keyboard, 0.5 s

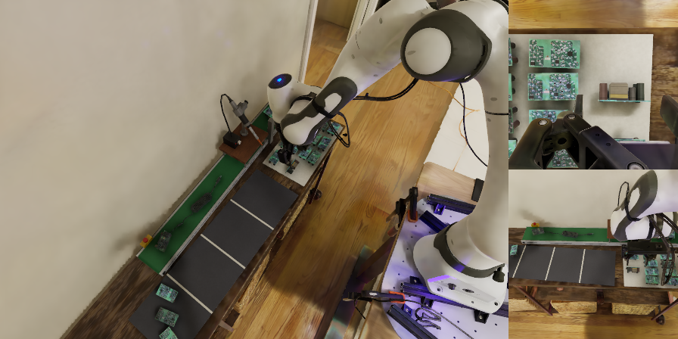R 149 917 599, 22 97 -11, -57 4 -82, 76. Camera 993, 0 86 51, 100 0 0

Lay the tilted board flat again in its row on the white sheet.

> r1
